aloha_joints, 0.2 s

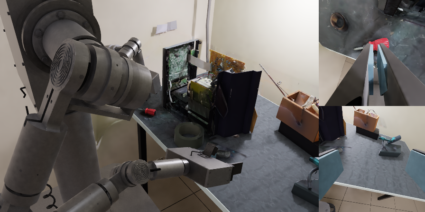R joints 59 -86 72 118 -47 -26 -152, 310 -406 212, 93 0 -38, 10 -96 26, 82. L joints -107 -106 151 -87 8 109 -81, 392 163 103, 24 13 -96, 37 -93 -4, 4. Camera -144 -791 768, 45 71 -55, 84 -53 0
[-1.872, -1.852, 2.641, -1.510, 0.145, 1.900, -1.414, 0.05, 1.021, -1.504, 1.251, 2.067, -0.818, -0.460, -2.656, 1.00]

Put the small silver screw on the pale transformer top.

[-1.904, -1.871, 2.670, -1.501, 0.141, 1.891, -1.378, 0.02, 1.021, -1.504, 1.251, 2.067, -0.818, -0.460, -2.656, 1.00]
